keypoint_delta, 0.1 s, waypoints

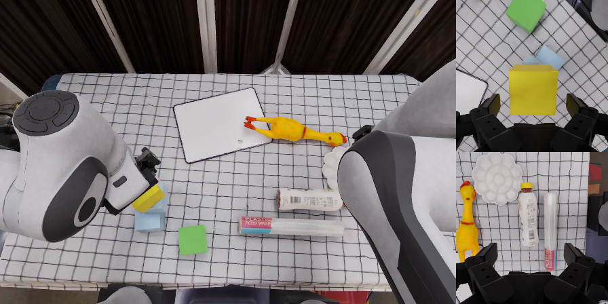R 260 525 155, 0 100 -1, -8 -1 -100, 85. L -203 597 155, 0 100 0, -75 0 -66, 85. Camera 833, 1 93 37, 100 -1 0

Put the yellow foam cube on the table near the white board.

L500501501499501500500500499
